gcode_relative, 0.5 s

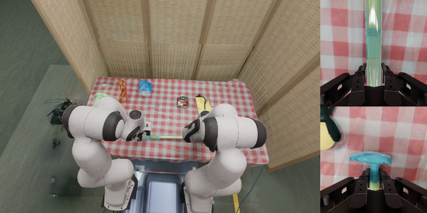R 346 -244 34, -1 -1 -100, -100 -7 1, 17. L 318 159 33, -1 0 -100, -100 -7 1, 26. Camera -136 -10 1214, 52 4 -85, 8 -100 1

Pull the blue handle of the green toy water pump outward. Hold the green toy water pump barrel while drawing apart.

T1 G91 G1 X-11.8 Y-6.0 Z-3.6 A-0.2 B0.2 C-1.9 S0.0
T2 G91 G1 X3.0 Y11.3 Z-4.3 A-0.2 B0.1 C-2.2 S0.0
